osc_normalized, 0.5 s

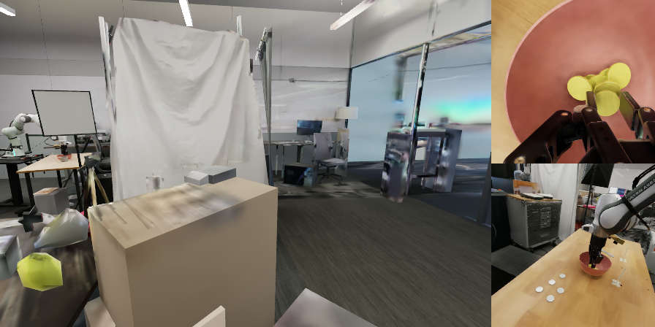R 662 -68 39, -1 2 -100, -80 59 2, 27. Camera 2899 -3476 615, 7 98 -20, 100 -7 0

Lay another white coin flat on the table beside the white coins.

[-0.010, 0.010, 0.207, 0.003, 0.005, 0.006, 0.04]
